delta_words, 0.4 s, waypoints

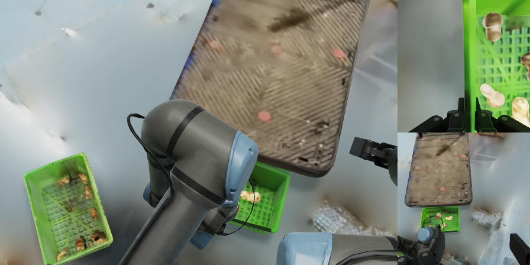R 308 633 288, 17 86 48, 94 1 -35, 88. L 83 1390 423, 3 100 9, 32 -10 94, 14. Camera 1484, 0 88 47, 100 0 0

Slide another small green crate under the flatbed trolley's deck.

L right 26 up 2 away 79 tipaway 0 close 14
